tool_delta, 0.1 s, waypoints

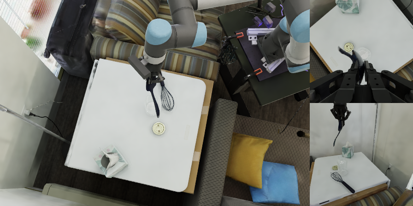R -16 1096 390, -11 98 -19, -64 8 77, 9. Camera 1525, 0 97 26, 100 0 0

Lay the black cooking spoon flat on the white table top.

R513519548512499505491
